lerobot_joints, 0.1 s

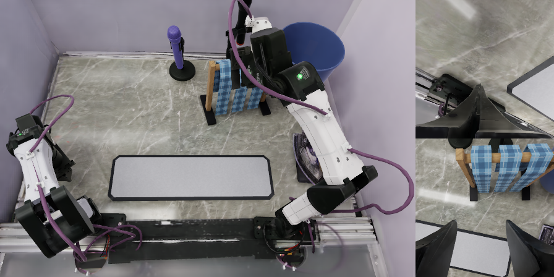R joints 33 86 109 -60 15 11, 335 -137 365, 79 20 -57, 25 -97 0, 66. L joints 33 61 44 -65 -2 -11, 125 388 92, 11 11 -99, 70 -72 0, 0. Camera -217 -6 980, 49 -4 -87, 1 -100 6
{"right_j1.pos": 32.9, "right_j2.pos": 86.2, "right_j3.pos": 108.9, "right_j4.pos": -60.3, "right_j5.pos": 14.9, "right_j6.pos": 10.8, "right_grip.pos": 75, "left_j1.pos": 33.3, "left_j2.pos": 61.2, "left_j3.pos": 44.4, "left_j4.pos": -64.7, "left_j5.pos": -2.1, "left_j6.pos": -10.7, "left_grip.pos": 0}

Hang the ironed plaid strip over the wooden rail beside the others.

{"done": true}
